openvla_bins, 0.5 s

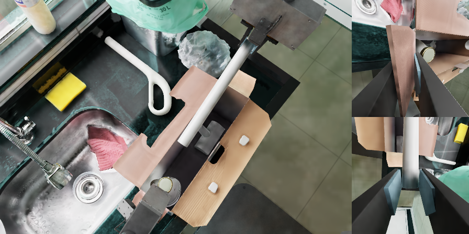R 162 -161 703, -23 38 90, -84 -54 1, 25. L -53 192 701, 18 -14 97, 52 -82 -21, 12. Camera 940, 0 -33 -94

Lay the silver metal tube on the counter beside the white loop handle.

68 71 156 76 34 203 45 128 129 128 128 128 128 29
